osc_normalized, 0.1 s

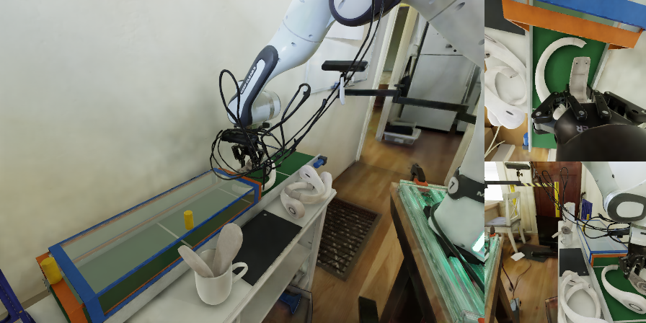R 606 -244 89, -2 -7 -100, 99 -11 -1, 44. Camera 318 571 514, 33 -85 -42, -93 -36 0

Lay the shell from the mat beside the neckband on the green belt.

[0.017, 0.000, -0.046, -0.007, 0.005, 0.002, 0.91]
